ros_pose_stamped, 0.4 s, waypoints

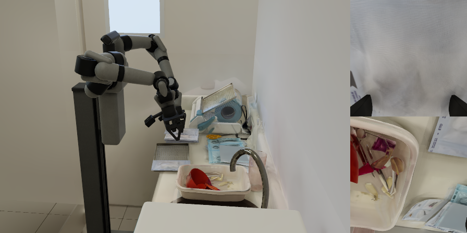R 335 -317 223, 25 7 -97, -25 97 1, 89. L 331 127 67, 25 -1 -97, 5 100 1, 56. Camera 463 -1760 829, -8 94 -34, 100 9 0
right_pose: {position: {x: 0.3353, y: -0.3175, z: 0.2229}, orientation: {x: -0.124, y: 0.983, z: 0.020, w: 0.130}}
right_gripper: {position: 0.0889}
left_pose: {position: {x: 0.3313, y: 0.1267, z: 0.0672}, orientation: {x: 0.025, y: 0.991, z: 0.000, w: 0.128}}
left_gripper: {position: 0.0563}

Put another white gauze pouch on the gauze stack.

left_pose: {position: {x: 0.3321, y: 0.1258, z: 0.0582}, orientation: {x: 0.028, y: 0.991, z: -0.005, w: 0.129}}
left_gripper: {position: 0.0523}
